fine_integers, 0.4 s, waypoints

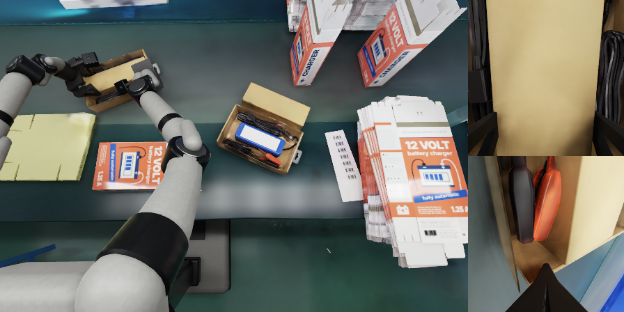R 636 26 68, 57 15 -81, 73 35 58, 0. L 612 242 62, 17 -25 -95, -92 -39 -6, 79. Camera 130 -278 788, 26 0 -96, -1 -100 -1
63579,2558,6812,14559,22126,6430,0,61167,24237,6152,24885,-16607,4302,7936

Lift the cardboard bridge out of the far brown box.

63293,2362,6243,14616,22241,6289,0,61622,24468,9007,24995,-16618,4439,7007
